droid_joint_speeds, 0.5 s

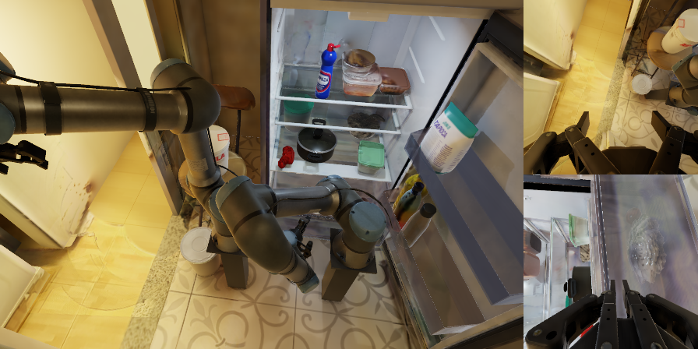R joints 36 -151 -142 -54 64 263, 197 -72 216, 87 -44 -21, -19 9 -98, 12. L joints 45 -92 -62 -128 75 120, -150 662 848, 32 5 -95, 27 -96 4, 88. Camera -538 38 1384, 64 9 -77, 14 -99 0

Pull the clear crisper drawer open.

[0.11, 0.01, 0.01, -0.03, 0.10, 0.03, 0.59, 0.00, 0.00, 0.00, 0.00, 0.00, 0.00, 0.00]
